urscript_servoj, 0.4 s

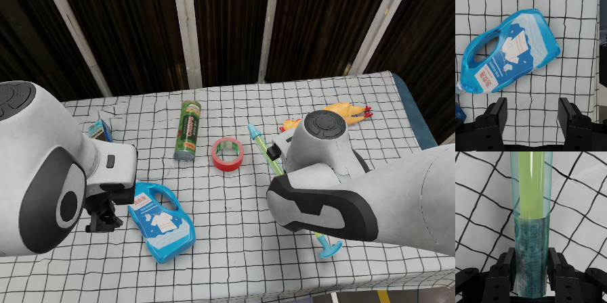R joints 24 -2 -13 -154 -5 154 -56, 415 -175 111, 5 -3 -100, 44 -90 4, 26. L joints -2 -40 -2 -156 -3 116 43, 331 221 293, 0 -3 -100, -100 0 0, 46. Camera 120 20 851, 50 -4 -87, -8 -100 0
servoj([0.4183, -0.0324, -0.2345, -2.6902, -0.0940, 2.6958, -0.9708]) # right
rq_move(176) # right
servoj([-0.0335, -0.6970, -0.0293, -2.7146, -0.0576, 2.0215, 0.7570]) # left
rq_move(117) # left

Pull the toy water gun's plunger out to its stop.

servoj([0.3946, -0.1037, -0.2361, -2.7664, -0.0458, 2.7048, -0.7347]) # right
rq_move(255) # right
servoj([-0.0906, -0.6570, -0.0725, -2.7639, -0.1312, 2.1168, 0.7089]) # left
